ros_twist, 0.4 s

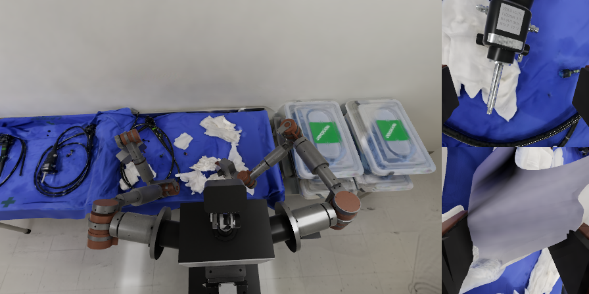R 396 4 68, 61 55 -57, 50 29 81, 45. L 452 465 144, 24 3 -97, 66 -74 14, 72. Camera -174 22 1321, 49 -3 -87, -5 -100 0

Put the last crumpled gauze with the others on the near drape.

right_twist: {linear: {x: -0.059, y: -0.033, z: 0.096}, angular: {x: -0.01, y: -0.01, z: 0.01}}
right_gripper: {position: 0.072}
left_twist: {linear: {x: 0.000, y: 0.000, z: 0.000}, angular: {x: 0.00, y: 0.00, z: 0.00}}
left_gripper: {position: 0.072}
